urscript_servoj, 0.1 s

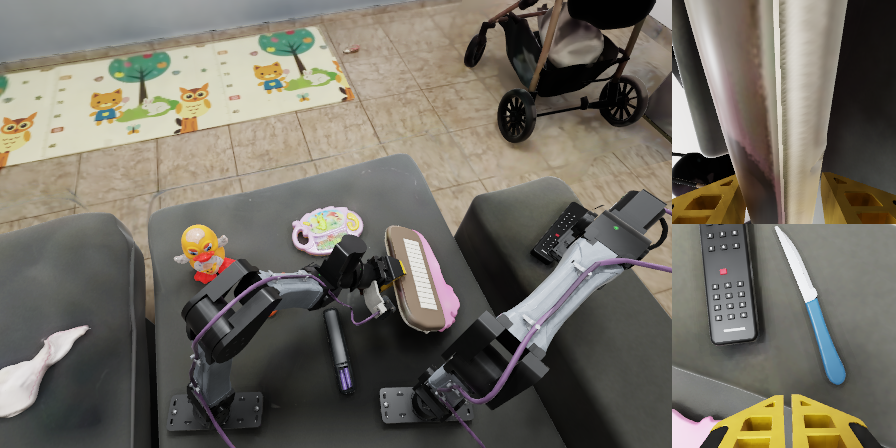R joints -53 85 93 -69 0 0, 211 -507 278, 29 -39 -87, -80 -60 1, 0. L joints -48 110 54 26 29 105, 270 -187 104, 16 -89 -43, -8 42 -90, 36. Camera -109 -17 935, 54 -3 -84, -3 -100 1
servoj([-0.9214, 1.4887, 1.6243, -1.1971, 0.0061, 0.0034]) # right
rq_move(255) # right
servoj([-0.8399, 1.9156, 0.9484, 0.4611, 0.4989, 1.8246]) # left
rq_move(158) # left

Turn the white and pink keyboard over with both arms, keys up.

servoj([-0.8478, 1.9739, 0.9396, 0.5638, 0.5105, 1.7976]) # left
rq_move(255) # left
